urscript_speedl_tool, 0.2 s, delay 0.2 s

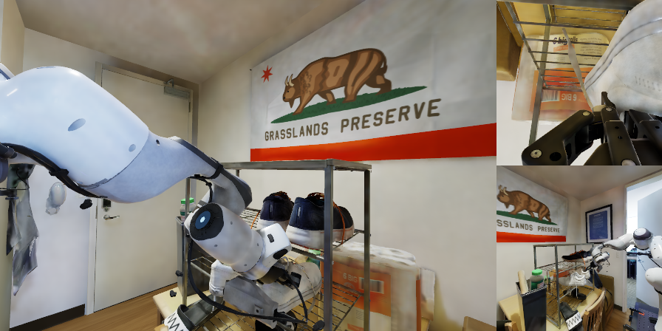R 116 301 543, 55 62 56, -74 6 67, 10. Camera 601, 0 -3 100, 100 -2 0

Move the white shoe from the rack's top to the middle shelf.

speedl(in_tool([0.004, -0.001, 0.002, 0.00, 0.00, 0.00]), a=5)
rq_move(255)
